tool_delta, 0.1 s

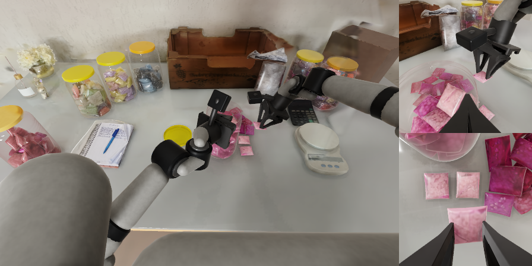R 225 491 518, -37 93 -1, -1 1 100, 29. L 89 386 426, 61 23 76, 77 1 -63, 0. Base. Camera 586, 0 72 69, 100 0 0

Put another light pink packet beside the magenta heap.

R486500524499501503497 L489501500500497499500
